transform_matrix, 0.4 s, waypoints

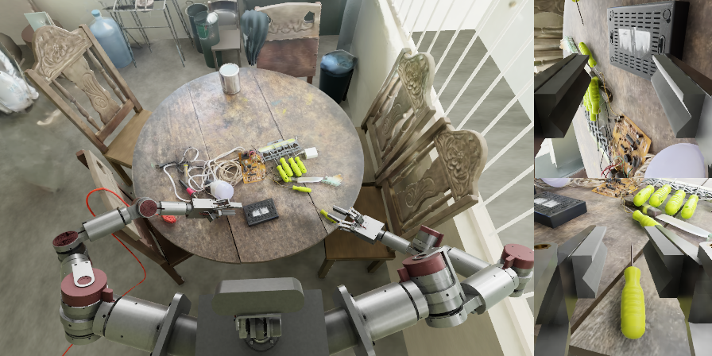R 410 -300 87, 63 71 -30, 75 -66 0, 27. L 434 100 110, 20 -81 -55, -13 54 -83, 44. Camera -112 -18 1276, 51 -1 -86, -5 -100 -1
right matrix: 0.201 0.748 0.632 0.410 0.224 -0.663 0.714 -0.300 0.954 -0.002 -0.301 0.087; gripper: 0.027
left matrix: -0.970 -0.134 0.203 0.434 -0.244 0.536 -0.808 0.100 -0.001 -0.833 -0.553 0.110; gripper: 0.044

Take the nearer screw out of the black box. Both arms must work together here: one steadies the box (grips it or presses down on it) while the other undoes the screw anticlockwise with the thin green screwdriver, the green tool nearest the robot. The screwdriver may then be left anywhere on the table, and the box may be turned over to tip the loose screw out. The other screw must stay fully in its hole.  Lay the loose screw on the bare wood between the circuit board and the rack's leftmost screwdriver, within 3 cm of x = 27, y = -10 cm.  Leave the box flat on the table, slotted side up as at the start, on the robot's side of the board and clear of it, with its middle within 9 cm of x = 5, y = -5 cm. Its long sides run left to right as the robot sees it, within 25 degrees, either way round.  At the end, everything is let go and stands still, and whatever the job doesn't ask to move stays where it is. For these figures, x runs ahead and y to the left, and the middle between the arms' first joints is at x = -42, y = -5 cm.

done
